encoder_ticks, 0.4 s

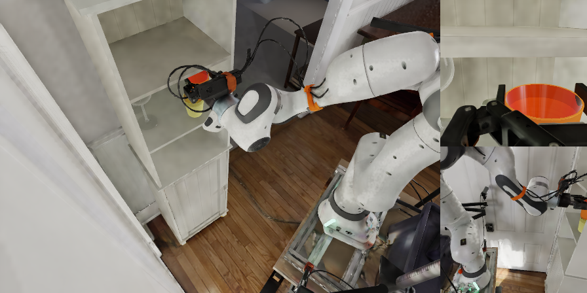R joints 19 -16 2 -141 -126 128 -41, 608 90 804, 95 -32 -1, -32 -95 3, 77. Camera 99 598 1385, 37 -46 -81, -78 -63 0
2261,1871,2069,439,611,3506,1586,77

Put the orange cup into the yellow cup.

2258,1908,2061,473,565,3512,1624,37
